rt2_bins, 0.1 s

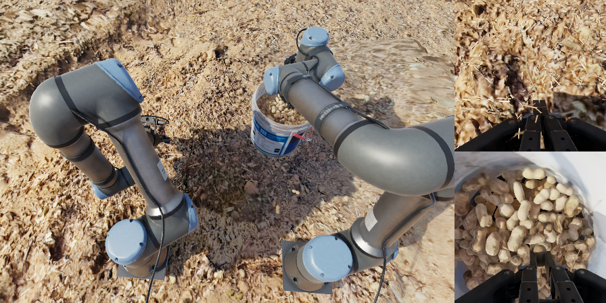R 567 -217 229, 0 0 -100, 18 -98 0, 13. L 508 327 22, 63 -13 -77, -14 -99 5, 2. Camera -125 2 1017, 50 2 -86, 7 -100 2

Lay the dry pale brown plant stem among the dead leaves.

0 128 128 126 128 128 128 218 128 128 126 128 128 128 255
